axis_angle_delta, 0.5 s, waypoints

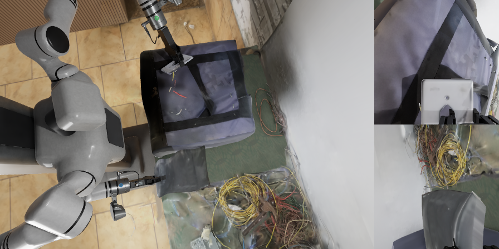R 172 -205 259, 89 -4 -45, -44 19 -88, 27. L 358 195 436, 27 -62 -74, 36 -64 68, 32. Camera 286 -199 1104, 6 22 -97, 97 -25 0

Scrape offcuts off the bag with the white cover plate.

right position: 0.0 0.0 0.0; rotation: -0.83 -0.53 -0.17 0.5; gripper: 0.0
left position: -2.2 2.1 0.3; rotation: -0.22 -0.11 -0.97 27.4; gripper: 0.0
